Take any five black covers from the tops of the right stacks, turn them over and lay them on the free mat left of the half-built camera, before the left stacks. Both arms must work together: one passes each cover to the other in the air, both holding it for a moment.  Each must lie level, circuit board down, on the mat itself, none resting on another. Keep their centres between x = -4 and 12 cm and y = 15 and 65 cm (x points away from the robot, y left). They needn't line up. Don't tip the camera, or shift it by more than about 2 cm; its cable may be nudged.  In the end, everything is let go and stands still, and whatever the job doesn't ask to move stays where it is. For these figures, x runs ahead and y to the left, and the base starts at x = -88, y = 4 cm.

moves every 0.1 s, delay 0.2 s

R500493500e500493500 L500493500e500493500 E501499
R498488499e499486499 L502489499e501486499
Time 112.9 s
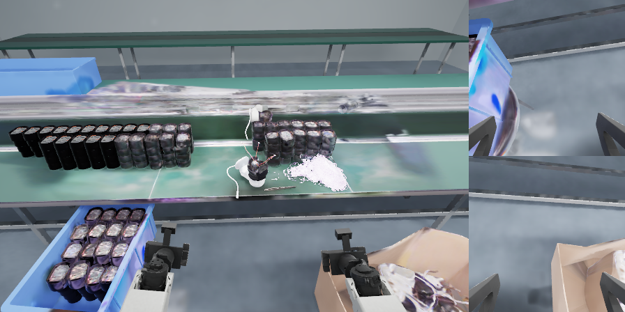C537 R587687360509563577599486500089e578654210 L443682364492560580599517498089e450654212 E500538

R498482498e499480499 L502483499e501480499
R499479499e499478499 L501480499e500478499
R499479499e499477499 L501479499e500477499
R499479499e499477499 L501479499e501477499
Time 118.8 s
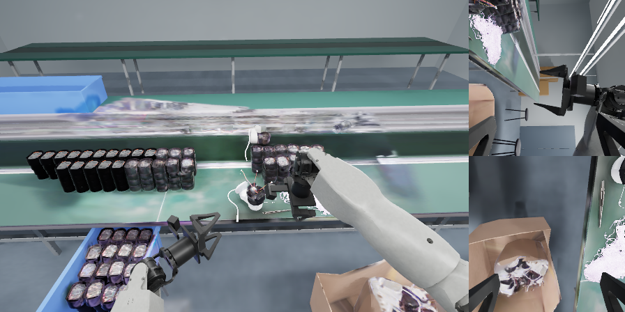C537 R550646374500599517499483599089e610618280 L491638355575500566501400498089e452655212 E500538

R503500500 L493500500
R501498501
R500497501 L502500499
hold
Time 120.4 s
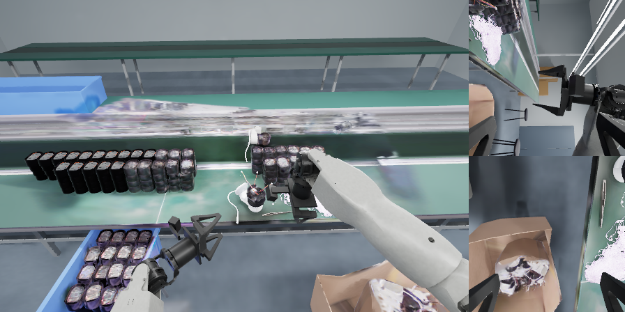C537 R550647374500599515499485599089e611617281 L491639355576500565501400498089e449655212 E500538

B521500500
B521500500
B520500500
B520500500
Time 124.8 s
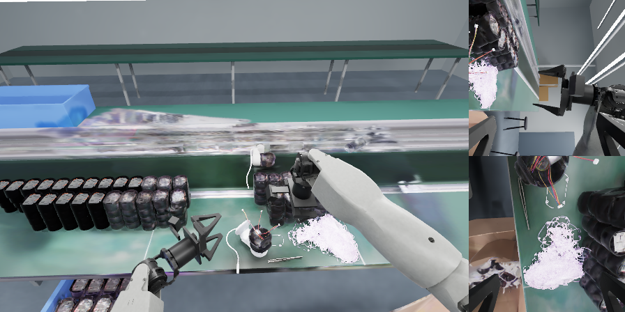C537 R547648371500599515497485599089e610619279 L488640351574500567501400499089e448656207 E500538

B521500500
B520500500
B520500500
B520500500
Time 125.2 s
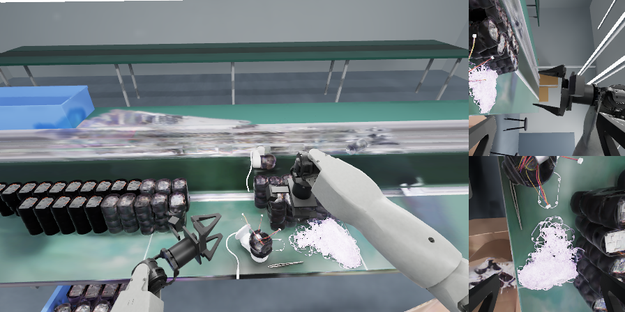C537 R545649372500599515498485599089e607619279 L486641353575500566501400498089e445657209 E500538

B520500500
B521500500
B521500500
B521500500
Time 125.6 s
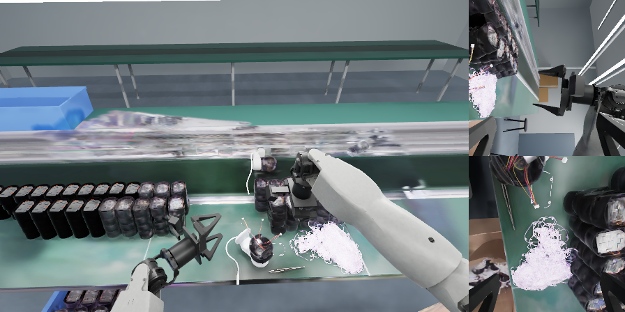C537 R549644374500599515497485599089e611615282 L490636354575500567501400499089e450652210 E500538

B521500500
B520500500
B520500500
B520500500
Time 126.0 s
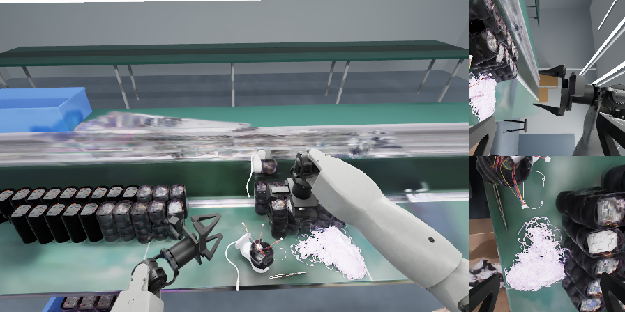C537 R550652374500599515497485599089e613622282 L491644354574500567501400499089e451659210 E500538

B520500500
B521500500
B521500500
B521500500
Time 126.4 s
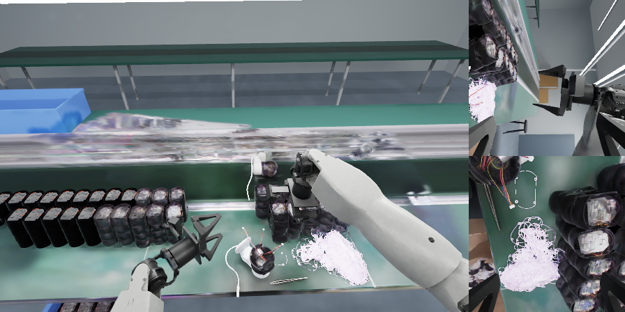C537 R549651373500599515498485599089e611622280 L490643354575500566501400498089e448659211 E500538

B521500500
B520500500
B520500500
B520500500
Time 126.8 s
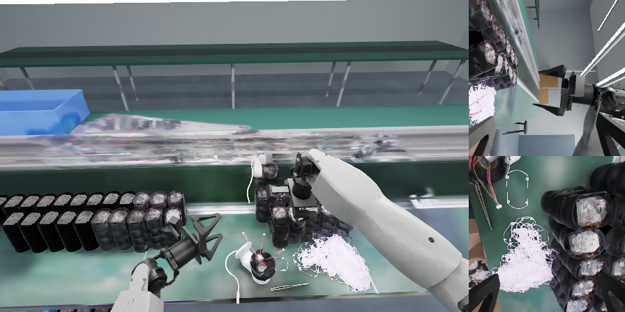C537 R547650374500599515497485599089e610620282 L488641354574500567501400499089e449657210 E500538

B520500500
B521500500
B521500500
B521500500
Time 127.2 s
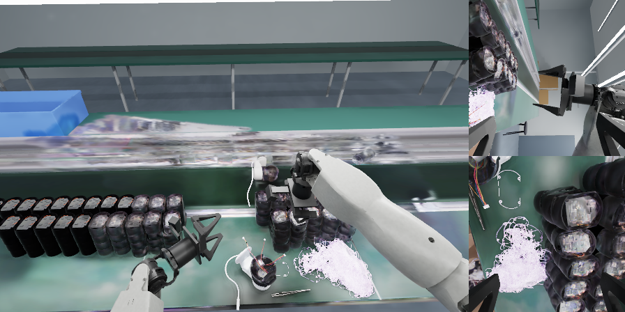C537 R548649373500599515498485599089e610619280 L489641353575500566501400498089e448657210 E500538

B521500500
B520500500
B520500500
B520500500
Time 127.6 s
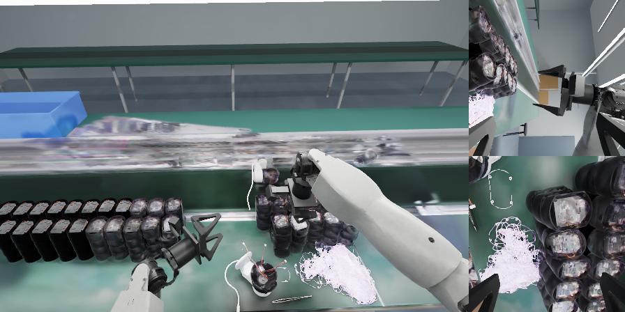C537 R551646376500599515498485599089e613617283 L492638356575500566501400498089e451654212 E500538

B520500500
B521500500
B521500500
B521500500
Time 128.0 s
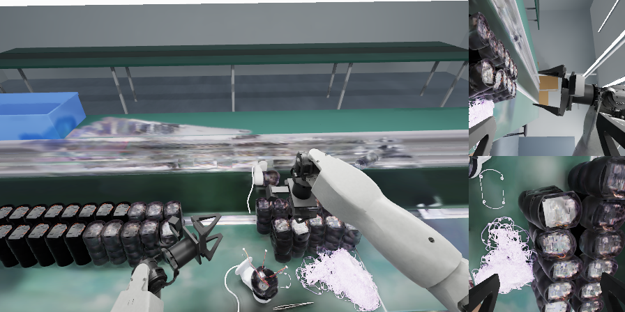C537 R549648376500599515498485599089e611618283 L489639357575500566501400498089e448655213 E500538

B521500500
B520500500
B520500500
B515500500
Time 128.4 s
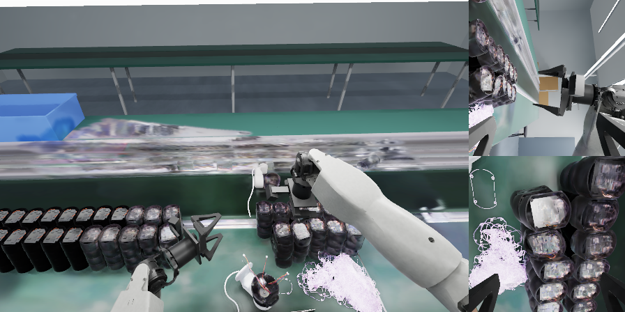C537 R552653377500599515498485599089e614623284 L493644357575500566501400498089e452660213 E500538

B510500500
B506500500
hold
hold
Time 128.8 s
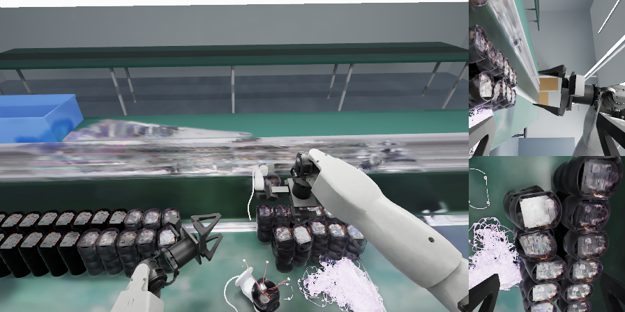C537 R549652368500599515498485599089e611622275 L490643349575500566501400498089e449659205 E500538

hold
hold
E500601
E500601
E500560
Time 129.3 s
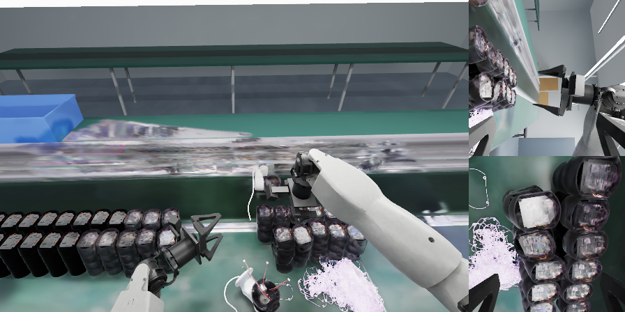C537 R549652368500599515498485599089e611622275 L490643348575500566501400498089e449659205 E500540

E500509
hold
hold
R499501502
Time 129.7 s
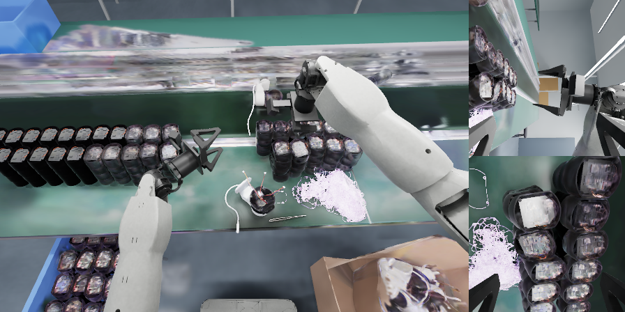C558 R552642372500599515496485599089e615613280 L493634351574500567501400499089e454650207 E500558

R497503504
R491509510498500500500
R484514514e488488516
R477518519497500500500e481486521
R480517522496501499500
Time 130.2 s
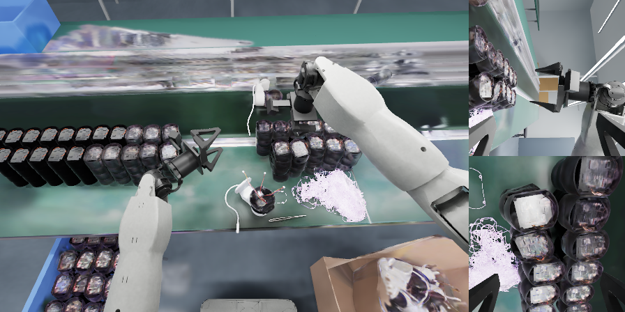C558 R551646375500599513497487599089e613612282 L493634351574500567501400499089e454650207 E500558

R480515527497502500500
R476518524497500501500
R474521522496500501500
R474522522496500501500e462486520
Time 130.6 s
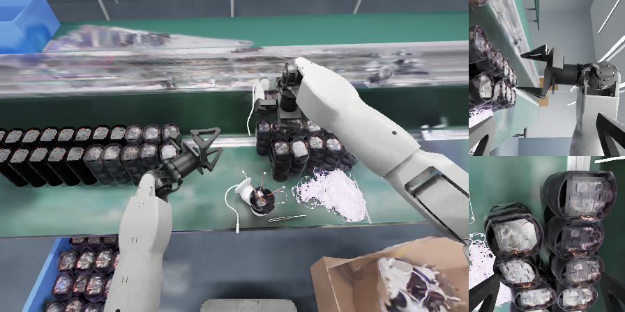C558 R544654383501600509499491600089e603609289 L493634351574500567501400499089e454650207 E500558

R475520520496500500500e463484519
R480513521497501500500
R484506518
R486506512499500500500
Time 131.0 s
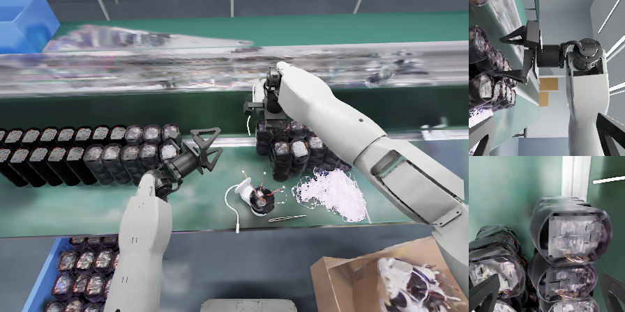C558 R536666391501600502499498600089e588606295 L493634351574500567501400499089e454650207 E500558

R490503505
R495501502
R497498501
hold
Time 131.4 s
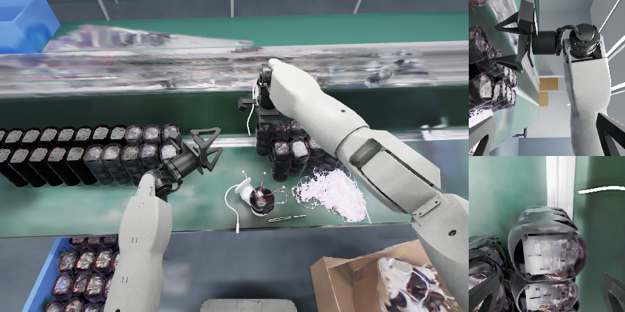C558 R531667396501600502500498600089e579603298 L493634351574500567501400499089e454650207 E500558

hold
hold
hold
hold
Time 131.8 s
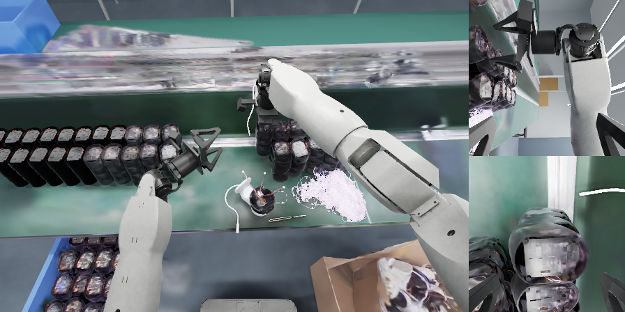C558 R531668396501600502500498600089e578603298 L493634351574500567501400499089e454650207 E500558

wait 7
R499500500
R499502500499499501500
R498507500
R497512500
R496515500
R496516499
R497517498
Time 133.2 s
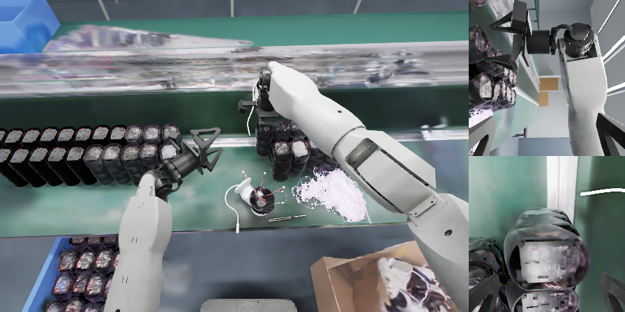C558 R532671396501600501499499600089e576603298 L493634351574500567501400499089e454650207 E500558

R498517497
R498513497
R498509497
R498503498
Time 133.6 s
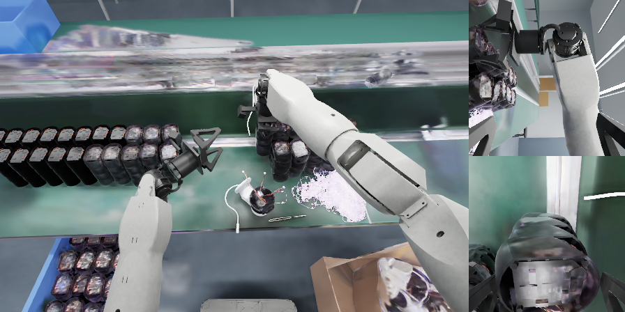C558 R531678396501600501499499600089e573604298 L493634351574500567501400499089e454650207 E500558

hold
R499499500499499501479
R500499500499499500479
R499499499500500500483
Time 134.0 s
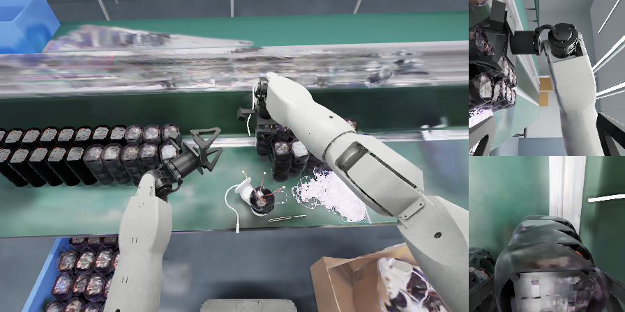C558 R531680396501600501499499600088e572605298 L493634351574500567501400499089e454650207 E500558

R499498500500500500483
R500499500500500500483
hold
hold
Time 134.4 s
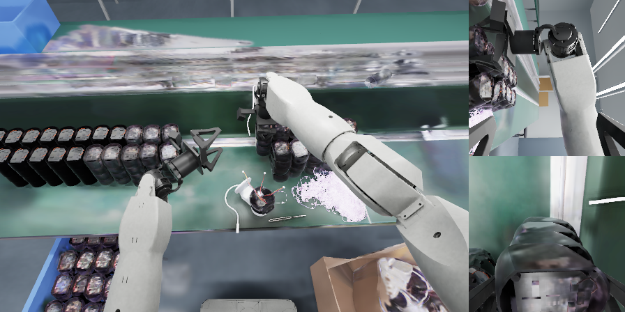C558 R531680395500600500498500600086e572605298 L493634351574500567501400499089e454650207 E500558

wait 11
R499497500
R500495500
R499489500 Le471494501
R499483500 Le462493501
R499476500 L497500499e460492502
R500471501 L493499502
R499467501501500502490 L500497501
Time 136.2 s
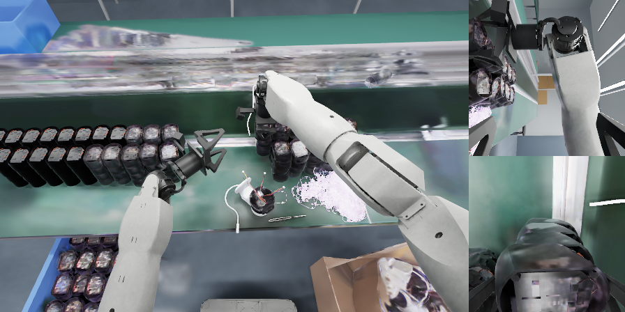C558 R530677395500600500498500600086e573605298 L495635351575500567501400499089e448649207 E500558

R498465500501500503490 L507498499e474492502
R496469493500500509490 L504498499e468491503
R495472488501500515490 L495500500
R494477480500500522490 L491497504
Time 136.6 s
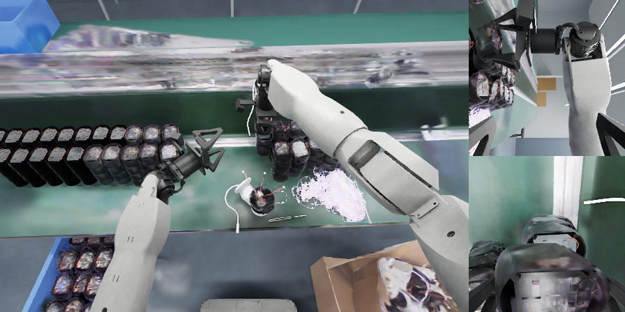C558 R528664394494600500498499600086e581605297 L496635350575500566500400499089e442648207 E500558

R495487472499500525490e538524474 L503498500
R492491468499500527490e534528468 L509500498e481493503
R492488467499500528490 L503499500499500499500e480492503
R490486468499500530490 L500500501
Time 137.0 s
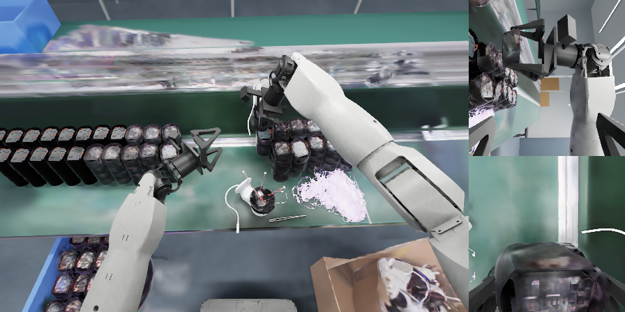C558 R524655387464593501499499600086e591611291 L494634351574500567501400499089e437647208 E500558

R487486466499499530490 L500499502
R485487465500499531490 L506500501
R485487464500499530490 L508501500
R484485464499499531490 L507501501e494497503
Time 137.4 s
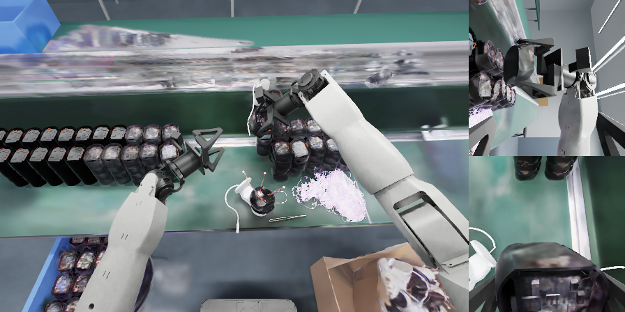C558 R521649377430571501500499600086e598623277 L495634351574500567501400499089e434645208 E500558

R482484464499499531490 L506500501e493496504
R482485467499499529490 L505501501
R484485470499499527490 L504500501
R486487475500499522490 L504500502
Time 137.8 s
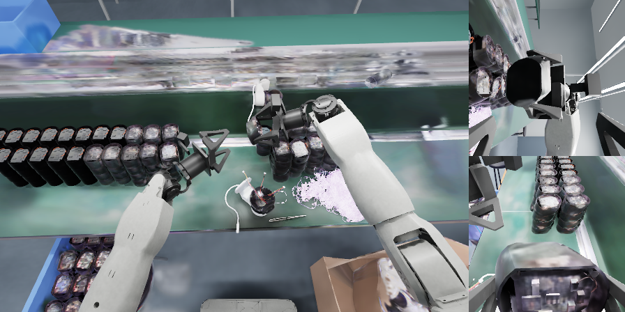C558 R517642365407536501500499600086e596634262 L499636351575500567501400500089e434646209 E500558

R488487479500499519490 L504500501500500499500
R491488485500499513490 L504500501
R494490490500500509490 L504500500
R497492494501500505490
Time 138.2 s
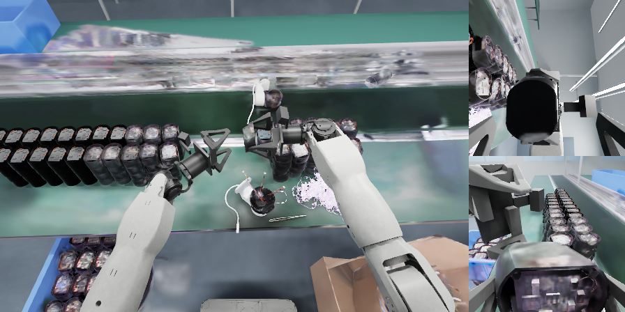C558 R513639356400508500500500600086e589641251 L500636352574500567500400499089e434646210 E500558

R499493497501499503490
R499495498
R499494499
R499494500
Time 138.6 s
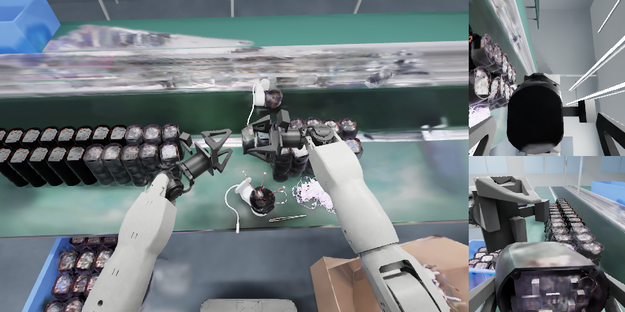C558 R512639354400502500500500600086e587642249 L501636352574500567500400500089e435646210 E500558

R499494500
R499495500
R500497500
R500497500
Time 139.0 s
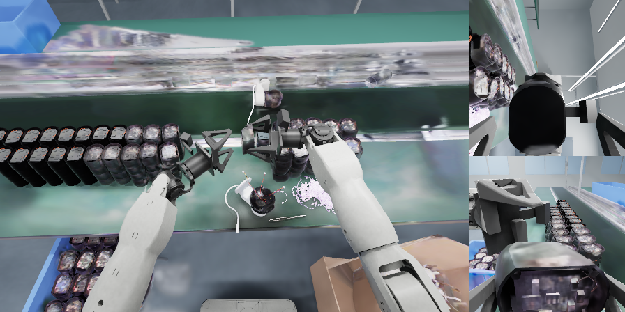C558 R511638354400501500500500600086e587642249 L501636352574500567500400500089e435646210 E500558

R500498500
hold
hold
R500498500
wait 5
L504499501
L509500503
L517501505
L523501507
L525501506
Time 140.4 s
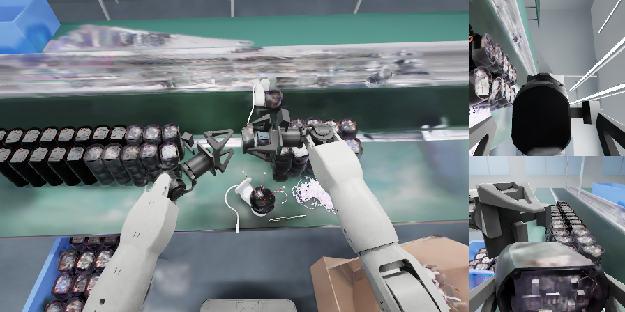C558 R511638354400501500500500600086e587642249 L503637353574500567501400500089e436646211 E500558

L522500506501500500500
L513499505
L508498504
L503498502500500500460
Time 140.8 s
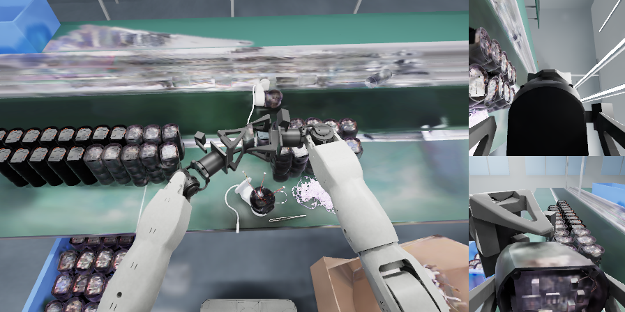C558 R511638354400501500500500600086e587642249 L512638355574500567501400499089e441647214 E500558

L501498501500500500460
L500498500500500500465
L500499500500500500480
L501499500500500500480
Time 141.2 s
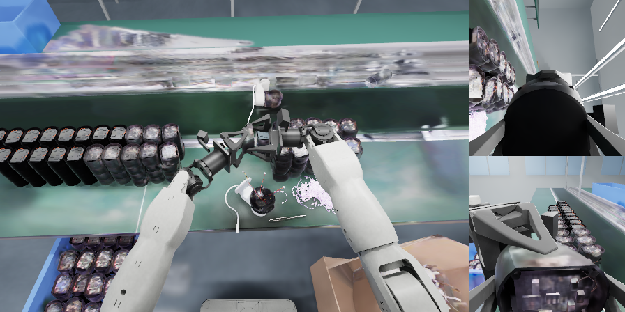C558 R511638354400501500500500600086e587642249 L512638355574500567500400499060e442648215 E500558

L501499500500500500480
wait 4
R500498500500500500514
R500498499500500500505
hold
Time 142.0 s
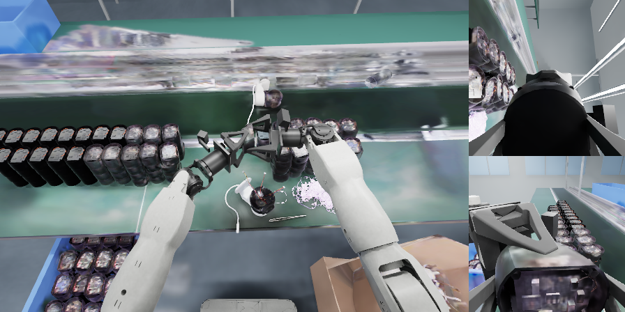C558 R512638354400501500500500600086e587642249 L513638355574500567500400499060e442648215 E500558

L500498500
L500497499
L500497499
L500497499
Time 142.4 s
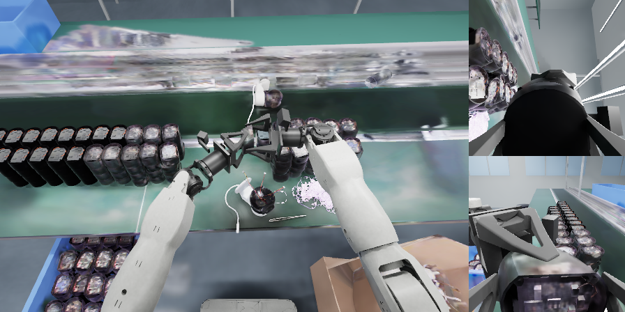C558 R511637354400501500500500600089e587642249 L512639355574500567501400499060e442648215 E500558

R503499500 L496497500
R507499500 L493498500
R514499500 L486499499500500501490
R519499500 L478498499
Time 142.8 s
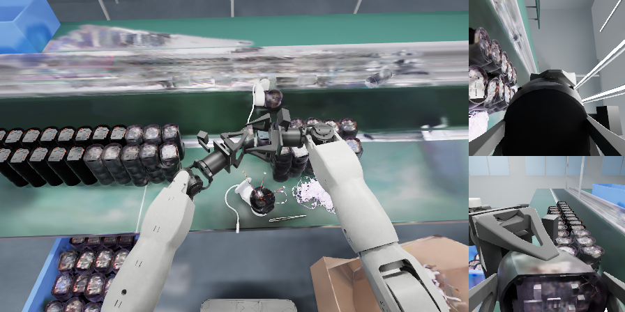C558 R512637354400501499499500600089e588642249 L512639355574500567501400499060e441647214 E500558

R523499501 L465499496500500505490
R524501501500501498500 L459502494500500508490
R521503501500500496500 L453503490499500513490e467488487
R519504501500500494500 L449504488499499516490e462485485
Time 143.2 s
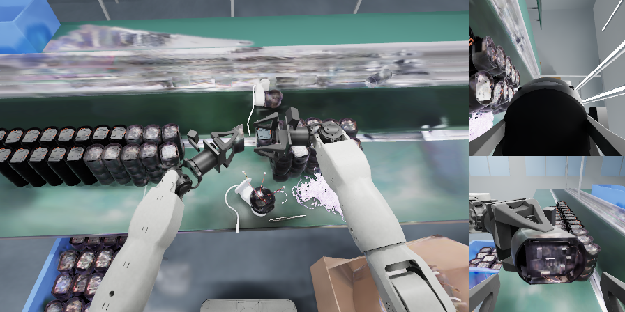C558 R518636355400501500500499600089e590642249 L503638355574503567505400499060e436646213 E500558

R514506504501500491500 L446503484500500519490
R510508505501500488500e523490508 L443506482499501522490
R510508506501499485500e525487512 L437507483499500523490
R512508507501499482500 L436505483500500523490
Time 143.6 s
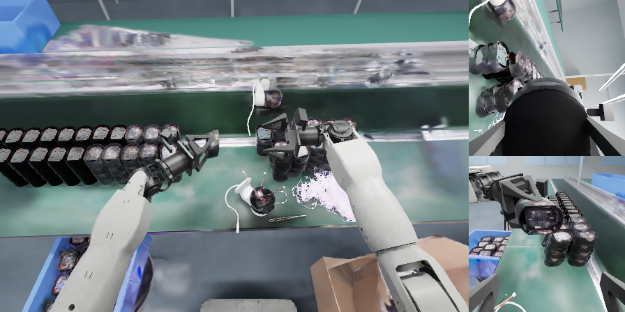C558 R525640356401511500500499600089e597640250 L480640350570523568531405500060e418639207 E500558

R513509510502500481500 L437507481499500524490
R513509511502500481500 L438507480499500524490e446455482
R512510510501499480500 L438506481499500524490e447451483
R512511509501499480500 L433506481499500525490e449448483
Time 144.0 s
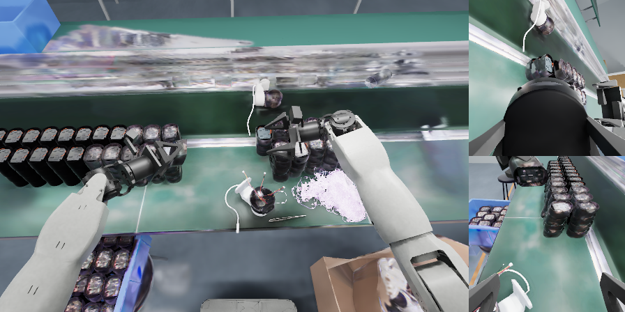C558 R528644358406533499498498600089e604636254 L458642345561541568555417500060e402628201 E500558

R513509510502499480500 L428512479499500527490e454447481
R514509511502500480500 L425516480499500527490e460449481
R513509511502500480500 L431528479498500526490
R512509510502499480500 L435537479497500525490
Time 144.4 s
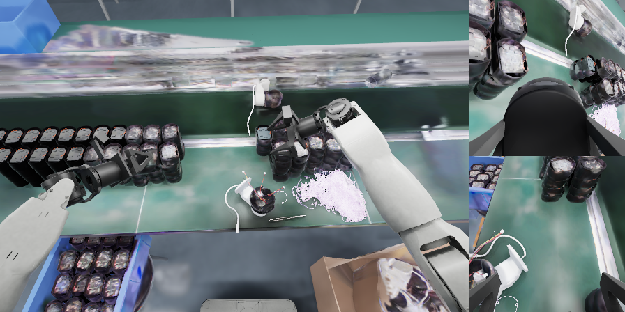C558 R531650361419558498496497600089e610631260 L434644339544557569579438501060e386613195 E500558

R512508509501499480500 L437546480498499523490
R513508511501499480500 L440550480498500521490
R514508512502499480500 L444551483498499519490
R514509512502500480500 L448552485498499518490e500497497
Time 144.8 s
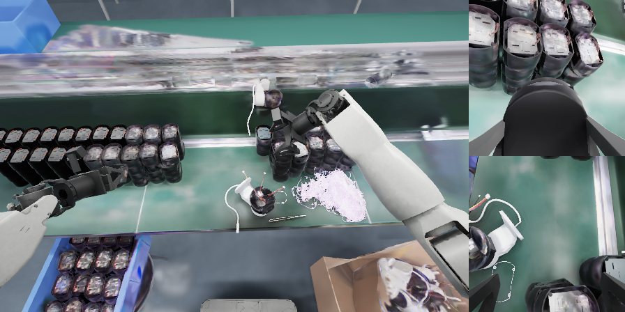C558 R535656363438579498494497600089e613625267 L408658332522569569595468501060e378600190 E500558

R513508511501500480500e506478521 L457548489499499515490e504506500
R513508511501500481500e504477522 L463546492500499512490
R514505512502500482500 L473541496501499509490
R514504513502501483500 L477537500501499507490
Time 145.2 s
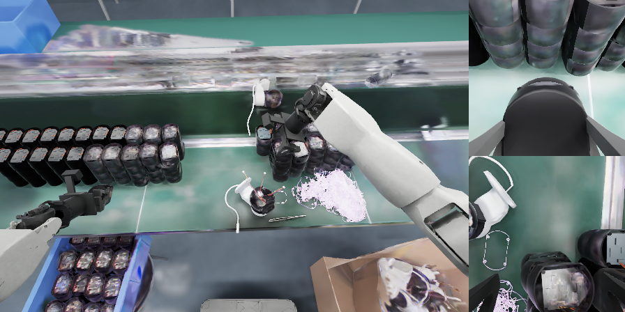C558 R538662366463593498491498600089e614619274 L389680326505575567600492502060e377599189 E500558

R512505511501500484500 L486532503501499504490
R508505509501500486500 L491527505
R505503507501500489500e498483515 L495520506
R503502505501500491500e500483514 L497517505
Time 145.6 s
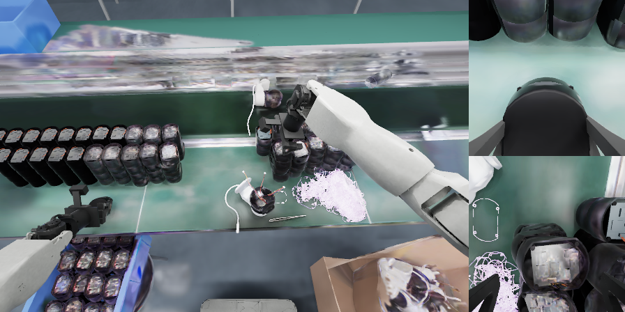C558 R544665370486599500491498600089e613613281 L382697323498575566600500503060e380605191 E500558

R506499507501500493500 L497512504e510512503
R506497508501501495500 L498508504e509510502
R505498505501501497500 L499506501
R502498502 L499505499
